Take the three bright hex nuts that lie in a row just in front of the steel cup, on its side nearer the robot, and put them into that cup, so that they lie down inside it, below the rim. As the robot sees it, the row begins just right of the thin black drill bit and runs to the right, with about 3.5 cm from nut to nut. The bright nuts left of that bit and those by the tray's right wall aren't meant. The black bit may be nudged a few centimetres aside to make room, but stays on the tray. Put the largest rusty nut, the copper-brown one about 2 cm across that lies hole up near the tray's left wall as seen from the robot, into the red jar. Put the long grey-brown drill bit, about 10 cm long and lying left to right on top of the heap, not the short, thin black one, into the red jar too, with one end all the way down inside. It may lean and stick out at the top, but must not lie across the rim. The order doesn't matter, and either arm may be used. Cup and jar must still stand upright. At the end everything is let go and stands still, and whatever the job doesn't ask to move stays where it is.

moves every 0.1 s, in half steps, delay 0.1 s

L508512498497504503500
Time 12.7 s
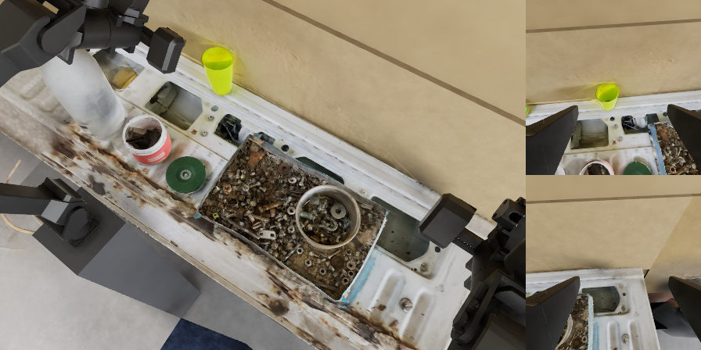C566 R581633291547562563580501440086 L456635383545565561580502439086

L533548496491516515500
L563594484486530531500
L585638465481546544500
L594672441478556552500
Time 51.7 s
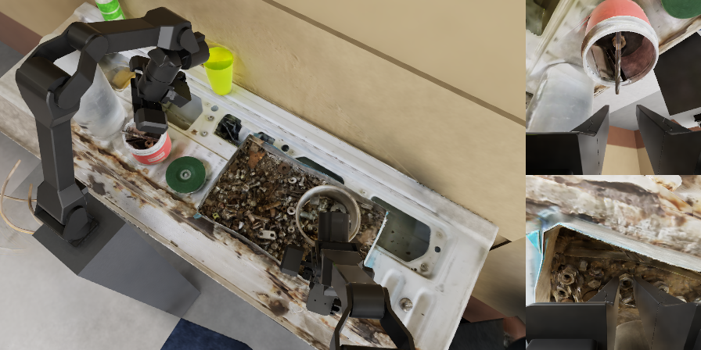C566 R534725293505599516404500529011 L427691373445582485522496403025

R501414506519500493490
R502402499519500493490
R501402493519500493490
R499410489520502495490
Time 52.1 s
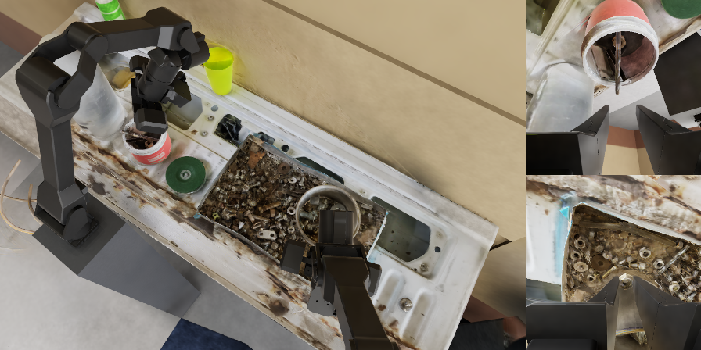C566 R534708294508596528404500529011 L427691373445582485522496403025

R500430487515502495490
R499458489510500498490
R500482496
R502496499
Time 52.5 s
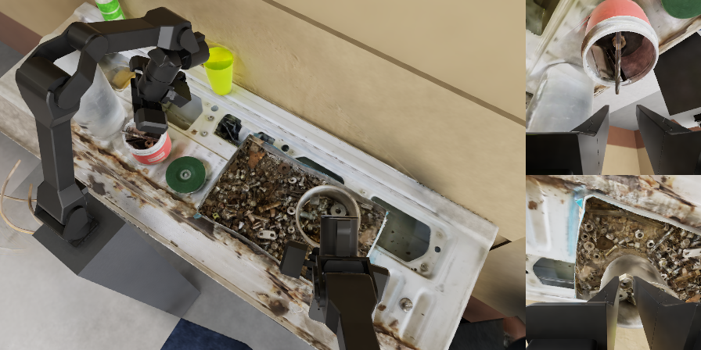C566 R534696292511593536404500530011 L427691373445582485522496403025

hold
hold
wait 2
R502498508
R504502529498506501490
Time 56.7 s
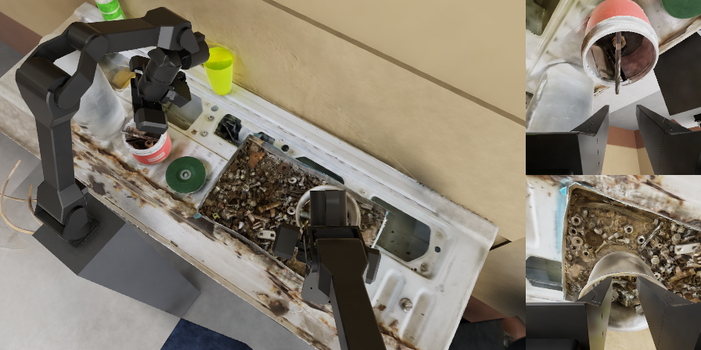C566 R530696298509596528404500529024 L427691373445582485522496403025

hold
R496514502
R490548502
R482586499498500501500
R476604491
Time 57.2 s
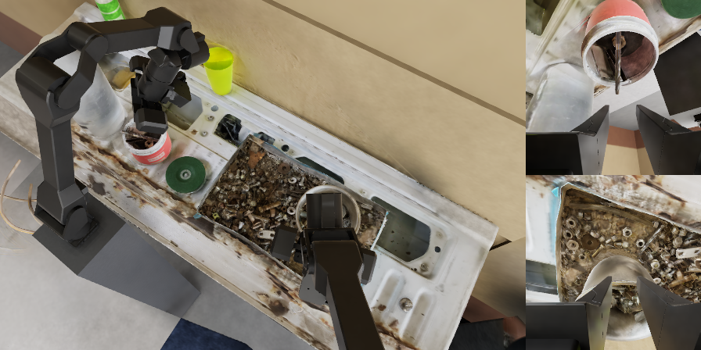C566 R529702298509596528404500529024 L427691373445582485522496403025

R478596486496500502500
R485564487
R495528494
R498506496
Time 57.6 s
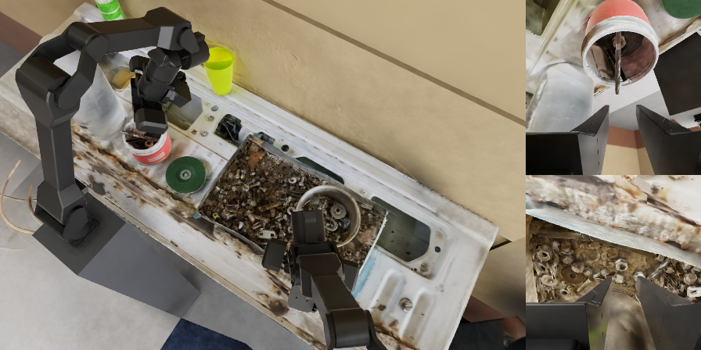C566 R525718296508596526404500529024 L427691373445582485522496403025

hold
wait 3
R501506502
R502512504
R502514504
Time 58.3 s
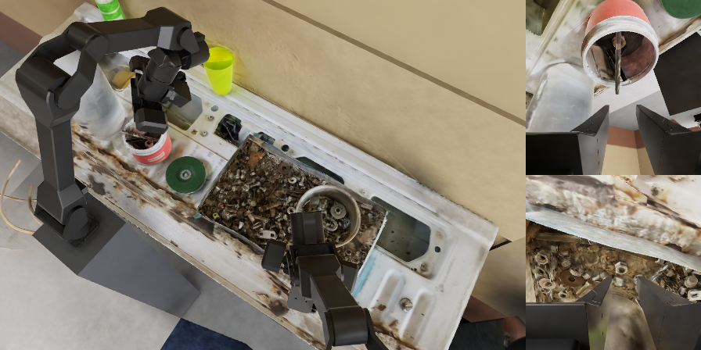C566 R525719296508596526404500529024 L427691373445582485522496403025

R502512504
R501510502
R501510502
R501510502
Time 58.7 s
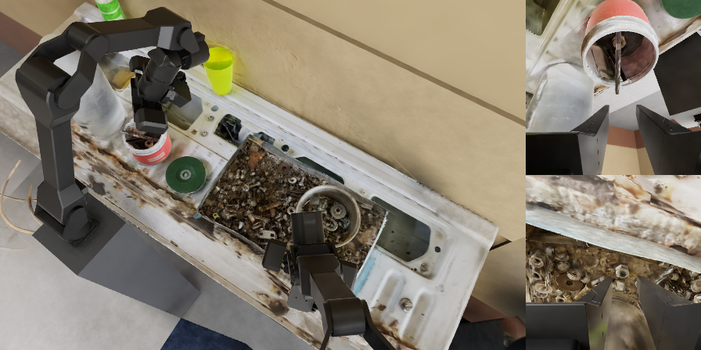C566 R525721297508596526404500530024 L427691373445582485522496403025

R501510502
R502508504
R501506502
R501508502
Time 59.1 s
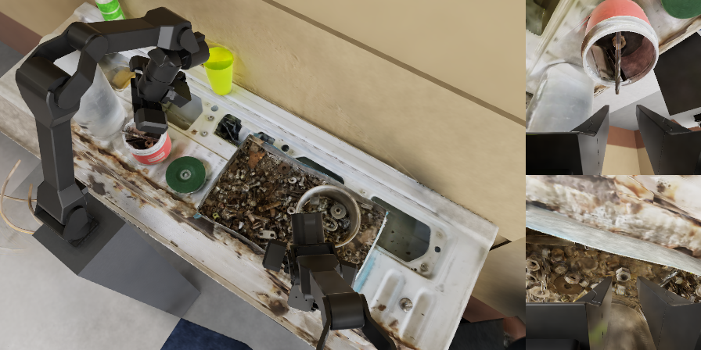C566 R526723297508596526404500530024 L427691373445582485522496403025

R501508502
R499510503
R501510502
R501510502
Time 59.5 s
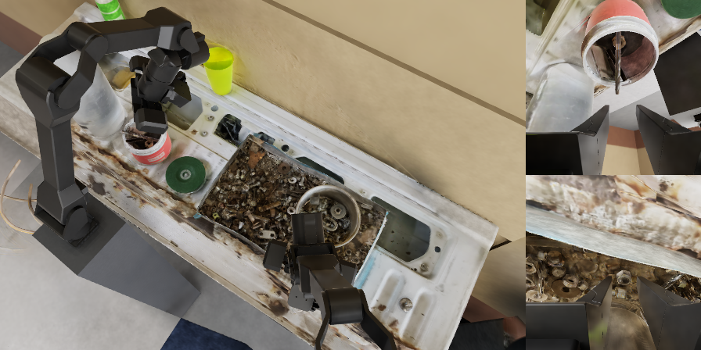C566 R526725297508596526405500530024 L427691373445582485522496403025

R501506502
R501504502502500499476
R500502500502500499476
R500500500500500500488
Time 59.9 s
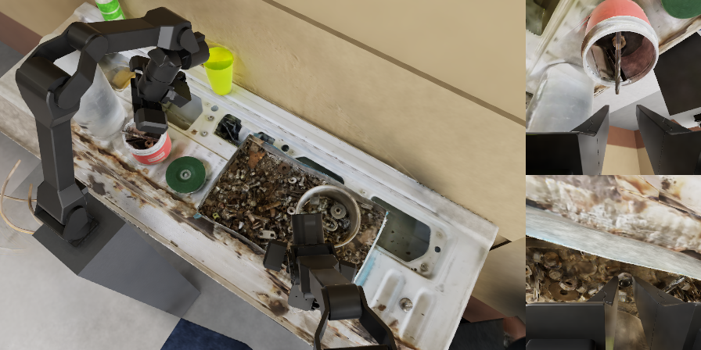C566 R526726298508596527405500530012 L427691373445582485522496403025

R500500500498500501490
R500500500500500500490
R498500501500500500490
hold
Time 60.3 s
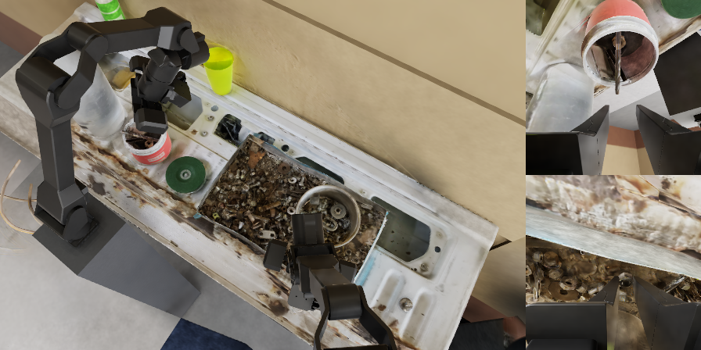C566 R526726298508596527405500530011 L427691373445582485522496403025

hold
hold
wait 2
R500490500502500499490
R503466501507500497490
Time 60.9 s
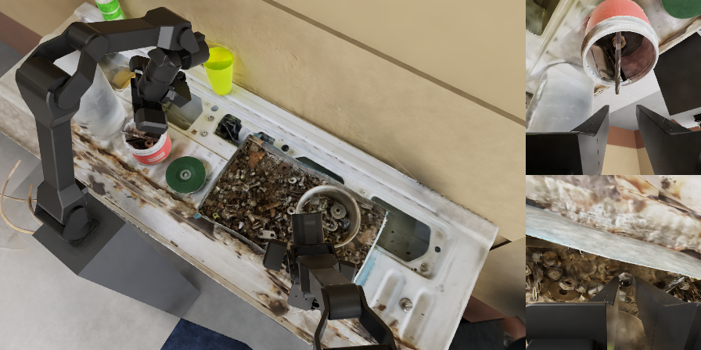C566 R526726298508596527404500530011 L427691373445582485522496403025

R505436502513500494490
R505414497517500494490
R505404491521500493490
R508404483521500493490
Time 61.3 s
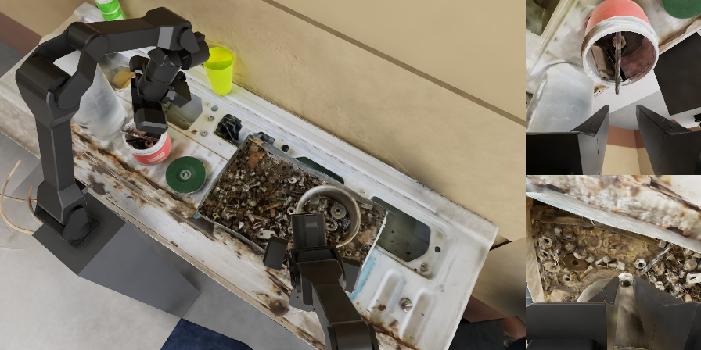C566 R527712298511593536404501529011 L427691373445582485522496403025

R509414481519500493490
R506434480515500495490
R504460485510502498490
R503484492
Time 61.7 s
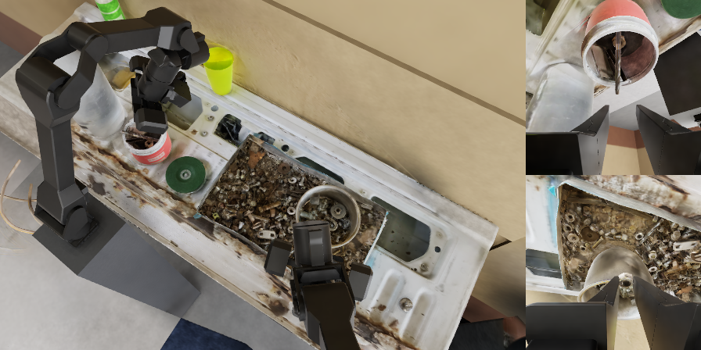C566 R528697295515587547404501530011 L427691373445582485522496403025

hold
hold
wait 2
R503502505
R506504523496504502490
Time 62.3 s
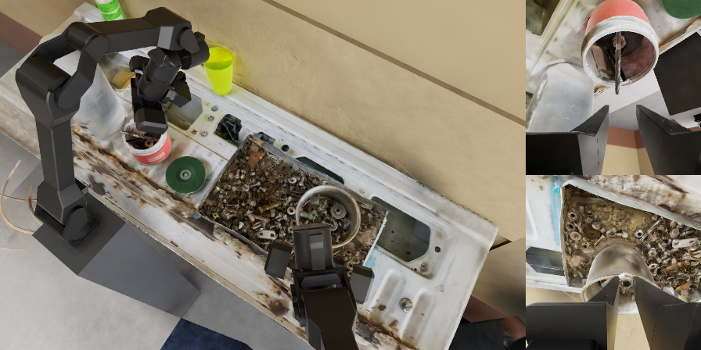C566 R528696294516587547405501530011 L427691373445582485522496403025

R514508544491508504490
R521512565487514506490
R527526573485516507490
R535538576484518508490
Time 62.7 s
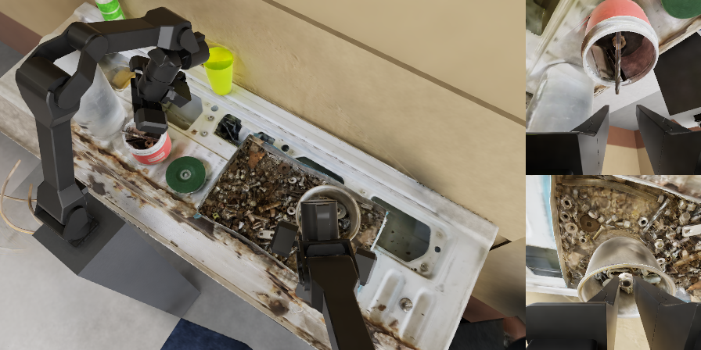C566 R531698304516590540407500537011 L427691373445582485522496403025

R538546573484518508490
R536548565486516508490
R531544549490512507490
R520530530495508504490
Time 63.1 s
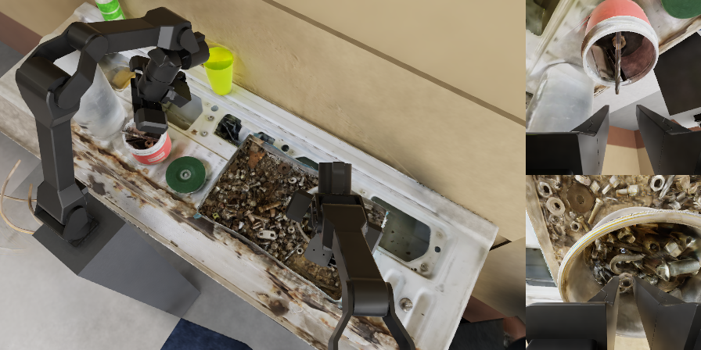C566 R539707317516594529412501547011 L427691373445582485522496403025

R508514512
hold
hold
hold
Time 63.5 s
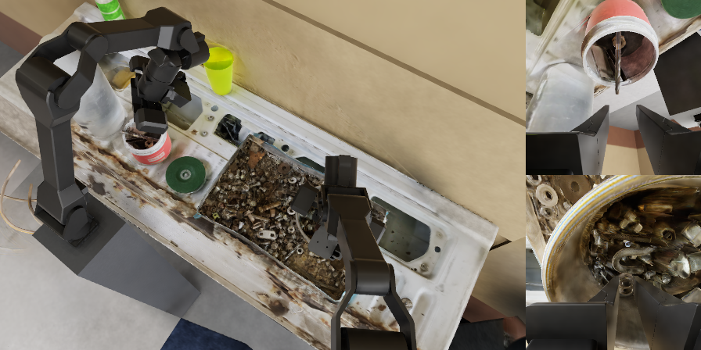C566 R541710319516595527413500549011 L427691373445582485522496403025

hold
R500500500500498500514
R500500500498500501514
R500500500498500501513
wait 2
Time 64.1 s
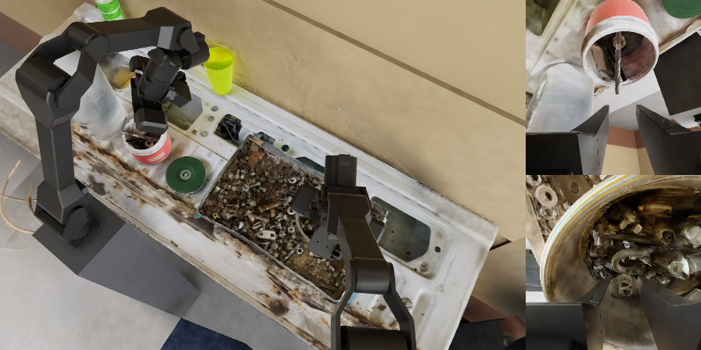C566 R541710319515595526413500549025 L427691373445582485522496403025

hold
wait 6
R487492491
R456468467498506501500
R424446440498512501500
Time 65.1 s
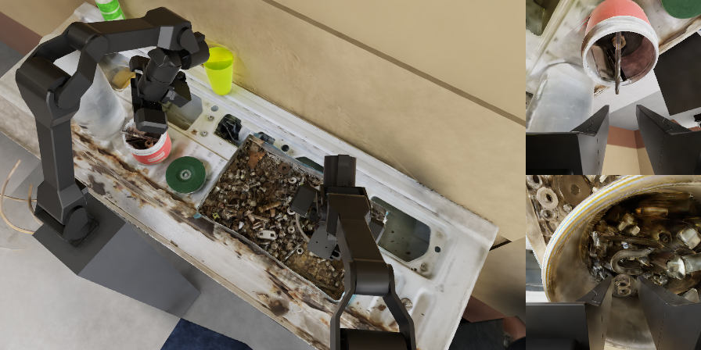C566 R539709318515595526413500549024 L427691373445582485522496403025

R415436420498514501500
R429444418498514501500
R456462443500510500500
R483484473
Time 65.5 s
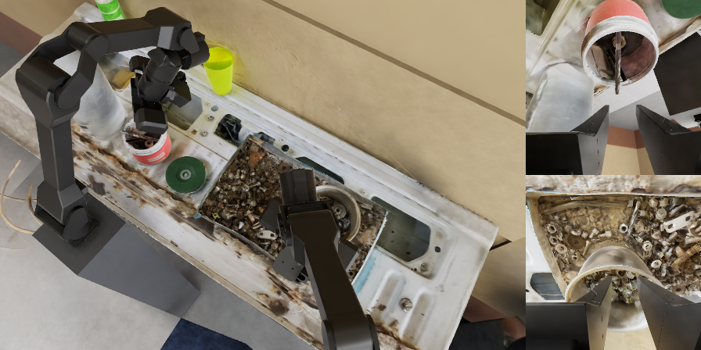C566 R524697304516596524418500557024 L427691373445582485522496403025

R497496493
hold
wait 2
R498510501
R494538501
